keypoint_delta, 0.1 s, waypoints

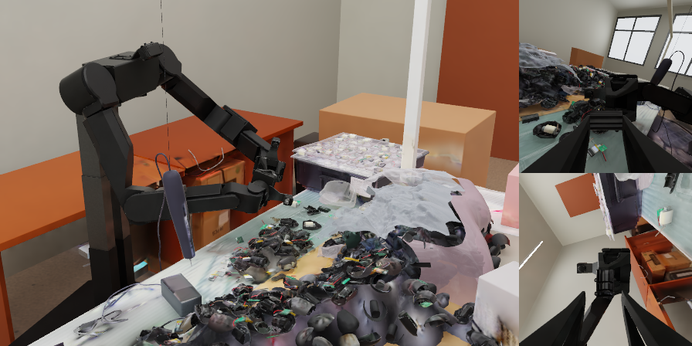R 30 658 1756, 32 -4 95, -25 96 12, 41. L 39 658 1801, 9 -17 -98, -97 -25 -4, 36. Camera 804, 0 34 94, 100 0 0

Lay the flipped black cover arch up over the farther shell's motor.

R486508459504499499501507499 L513487492500526496491522497
